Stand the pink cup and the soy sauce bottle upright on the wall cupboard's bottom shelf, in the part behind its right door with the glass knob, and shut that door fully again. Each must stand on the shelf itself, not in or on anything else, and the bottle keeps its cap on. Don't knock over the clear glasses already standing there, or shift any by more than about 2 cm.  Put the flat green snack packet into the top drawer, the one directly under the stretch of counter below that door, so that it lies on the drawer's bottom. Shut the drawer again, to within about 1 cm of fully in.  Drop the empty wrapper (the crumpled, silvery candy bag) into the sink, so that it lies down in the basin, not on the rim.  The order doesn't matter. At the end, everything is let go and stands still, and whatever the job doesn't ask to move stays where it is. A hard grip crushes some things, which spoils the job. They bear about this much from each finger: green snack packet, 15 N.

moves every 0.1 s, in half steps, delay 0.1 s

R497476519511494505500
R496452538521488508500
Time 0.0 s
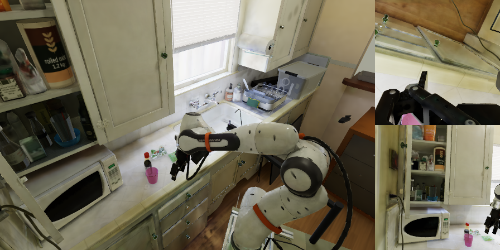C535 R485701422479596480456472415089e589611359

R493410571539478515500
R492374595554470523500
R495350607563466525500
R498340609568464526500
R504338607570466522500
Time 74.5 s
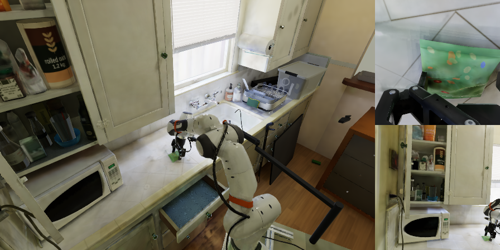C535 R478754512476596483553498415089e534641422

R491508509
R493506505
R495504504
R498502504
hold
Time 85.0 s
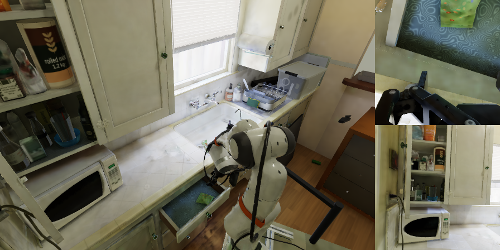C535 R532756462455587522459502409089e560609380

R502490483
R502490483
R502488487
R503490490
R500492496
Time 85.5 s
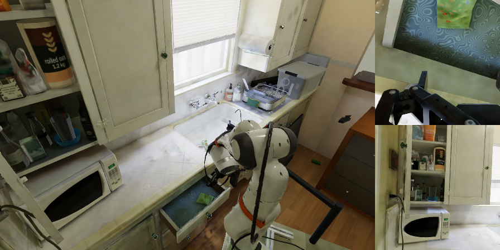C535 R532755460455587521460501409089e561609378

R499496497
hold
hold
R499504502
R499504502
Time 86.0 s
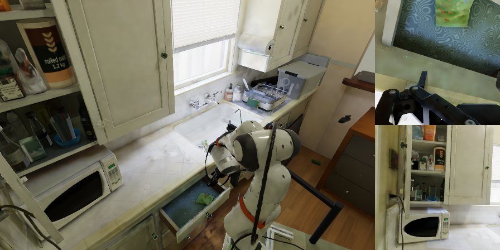C535 R532754459454586521460500409089e562608376

R501504503
R501504503
R501504503
R501504503
R501504503
R501504503
R501504503
R501504503
R501502503
R500502504
R500500504
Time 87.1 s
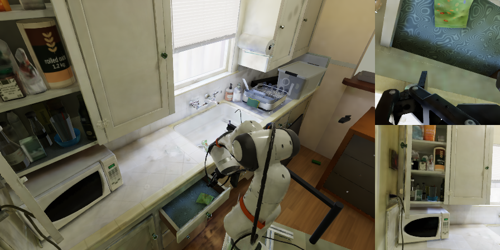C535 R532754459454586520460500408089e562608377

R500500504
R500500504
hold
hold
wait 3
R521512481495506502485
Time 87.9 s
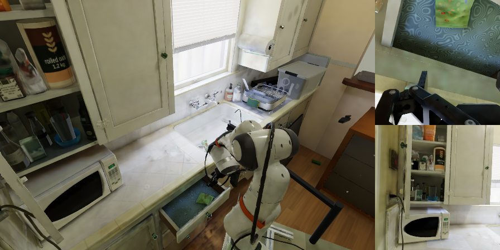C535 R532754459454587520460500408089e562608377

R540524465488510501485
R574544430480518503460
R597558401472522506470
R605576387467522508460
R600586383463522506460
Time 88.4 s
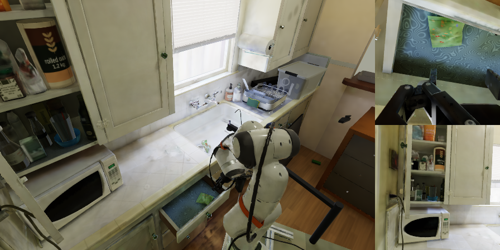C535 R545763449456588516450490414058e562609381

R569602405464516504460
R543614425464510500463
R514610455471502496473
R498602481478498495482
R476572517490498502492
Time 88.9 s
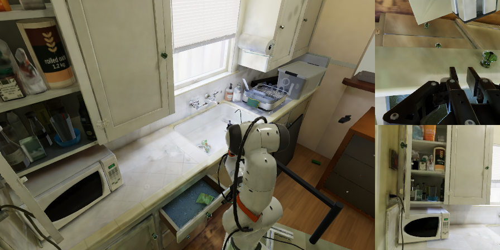C535 R554779435457590501442473423012e559614395

R458544544501500507500
R438522574511502514500
R422506595517504520500
R413500606520506523500
R401496620524508528500
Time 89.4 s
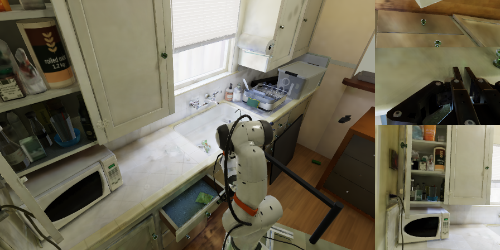C535 R546785443452588502442470424012e553621407

R394494628526508529500
R394494630528508532500
R400492622528508530500
R408492615528508530500
R425492599523506525500
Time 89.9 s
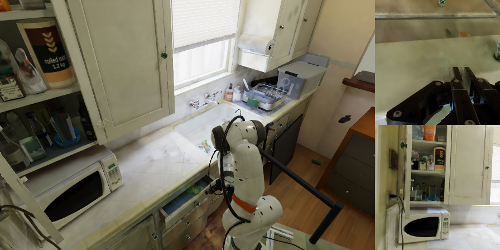C535 R529785462439578516442469425012e549626414

R439492585520504522500
R453494570519504516500
R461494559516504513500e486520518
R470492550513504509500
R476492544512502506500
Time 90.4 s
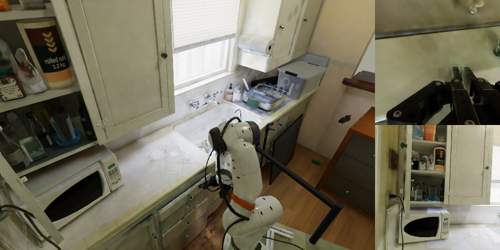C535 R519785474431568524443468424012e547631419

R483492534512500504500
R488492528510500503500
R491494522508500502500
R492494521508500502500
R494494520508500502500
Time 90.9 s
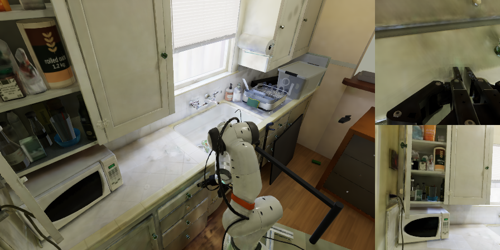C535 R517785476430567525443468424012e547632420

R494492520508500502500
R495494518506500501500
R495492518506502501500
R514482503
R534470490
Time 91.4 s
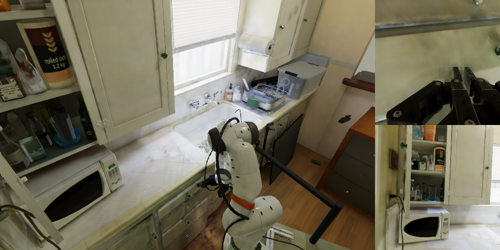C535 R517785476430567525443469423012e547632420

R562450471504502500528
R586432450504500500528
R587422434502498501540
R582416432501498503540
R559424438501498503540
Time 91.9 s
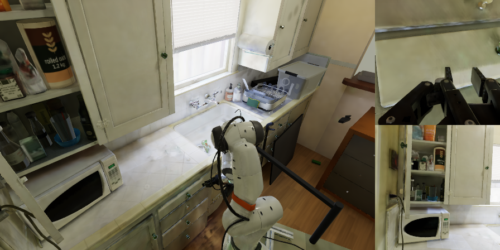C535 R529780474431567528442472424036e551628417

R540436444501496503540
R520454452498496504539
R507468459498496504530
R503478463496496503521
R501484467496496503512
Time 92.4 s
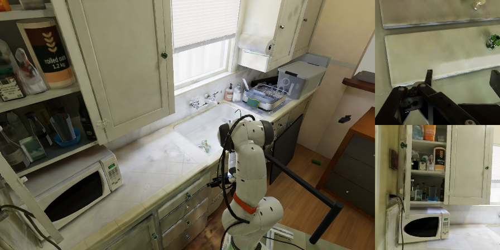C535 R535773471431566529441473424085e556622410

R502484470
R502484470
R504484475
R504486484
R501488494
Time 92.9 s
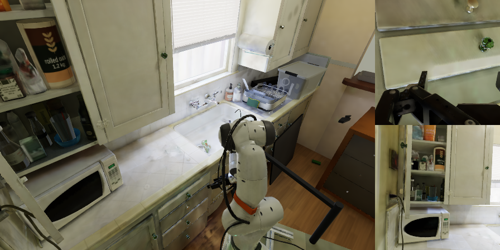C535 R535772467430566527443472423089e556621409

R498494499
hold
R499504502
R499506502
R499506502
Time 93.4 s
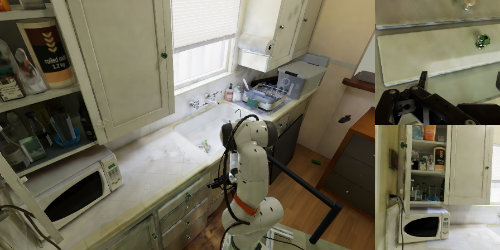C535 R535771467429565528443471423089e557620407

R499506502
R499506502
R499506502
R499506502
R499506502
R499506502
R499506502
R499506502
R499506502
R499504502
R500502504
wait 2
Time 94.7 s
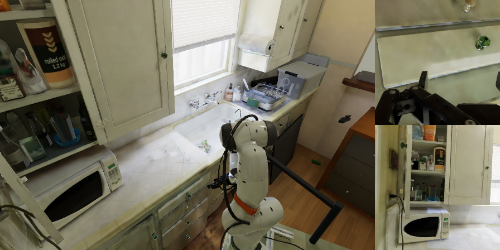C535 R535771467429565527443471423089e557620408

hold
hold
hold
hold
hold
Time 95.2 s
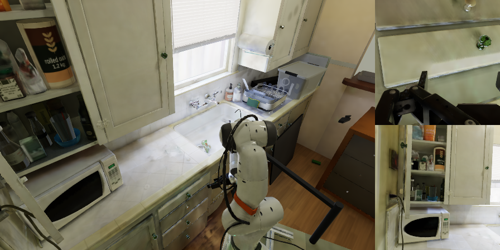C535 R535771467429565527443471423089e557621408

hold
hold
hold
hold
hold
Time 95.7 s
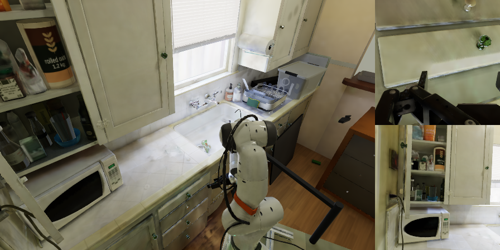C535 R535771467429565527443471423089e557621408

hold
hold
hold
hold
hold
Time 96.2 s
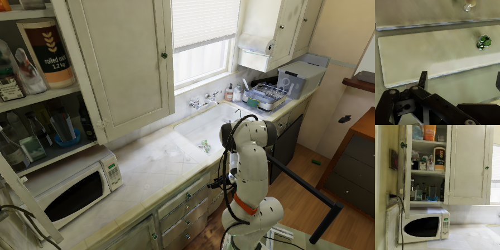C535 R535771467429565527443471423089e557621408

done
